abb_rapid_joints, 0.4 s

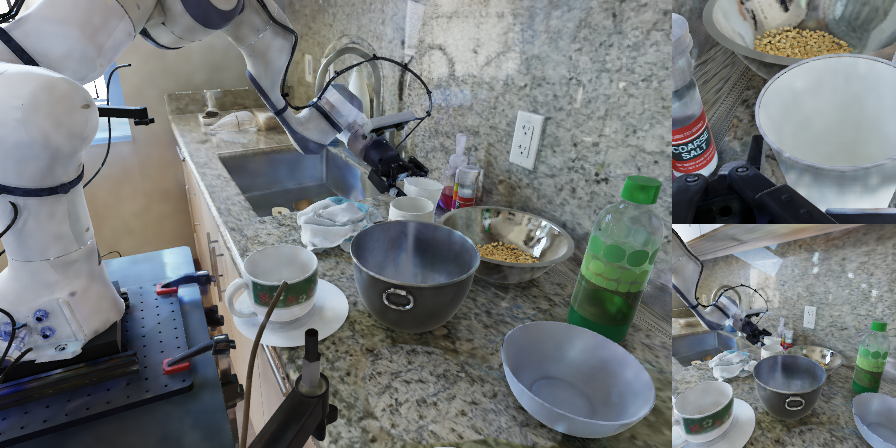R joints 40 56 -20 -82 -51 110 -49, 689 83 249, 25 -87 -42, -96 -26 -2, 83. Camera 160 -680 631, 35 82 -45, 92 -39 0
MoveAbsJ [40.2,55.7,-20.0,-82.4,-50.8,109.5,-48.8], vmax, fine, tool0;
g_MoveTo 82.9;

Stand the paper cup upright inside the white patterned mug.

MoveAbsJ [41.4,45.1,-20.5,-88.8,-51.6,106.6,-53.7], vmax, fine, tool0;
g_MoveTo 82.8;
